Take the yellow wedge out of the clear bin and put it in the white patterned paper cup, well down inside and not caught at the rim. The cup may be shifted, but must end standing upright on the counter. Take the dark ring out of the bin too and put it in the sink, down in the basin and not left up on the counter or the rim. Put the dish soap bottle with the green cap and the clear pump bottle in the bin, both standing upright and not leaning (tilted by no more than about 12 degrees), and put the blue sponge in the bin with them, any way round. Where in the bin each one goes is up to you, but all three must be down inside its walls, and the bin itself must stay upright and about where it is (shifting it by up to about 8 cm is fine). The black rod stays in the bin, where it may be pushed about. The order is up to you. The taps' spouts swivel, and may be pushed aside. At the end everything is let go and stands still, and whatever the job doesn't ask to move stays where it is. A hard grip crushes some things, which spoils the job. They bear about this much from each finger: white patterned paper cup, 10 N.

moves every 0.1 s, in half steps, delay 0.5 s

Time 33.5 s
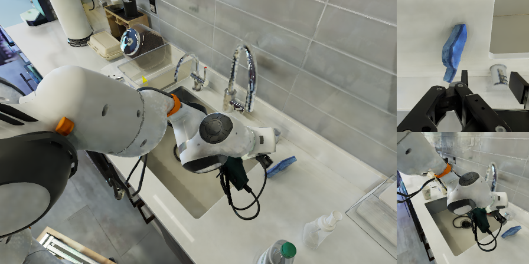C551 R562661357552579533445502584056e448554290

R528506494498510504500
R526506494498510504500
R526506494498510504500
R526506496498508502500
R522508499498508502500
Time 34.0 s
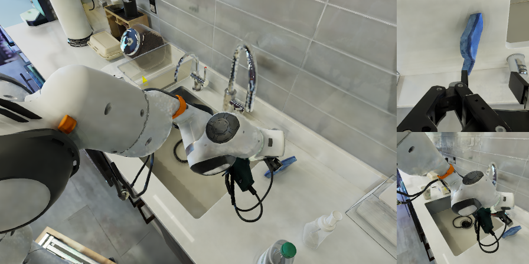C551 R567659355555578531451501587056e448554291

R518510501496506502500
R514510501496504504500
R510510503
R508510504
R508510504
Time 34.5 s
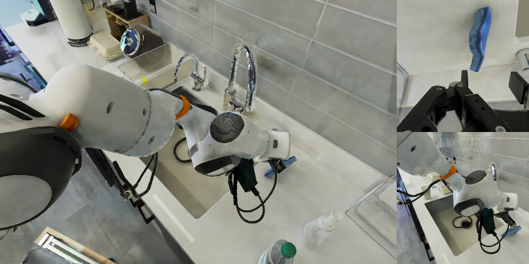C551 R570658354556578529455499589056e448555292

R508510504
R508508504
R506506504
R502504502
hold
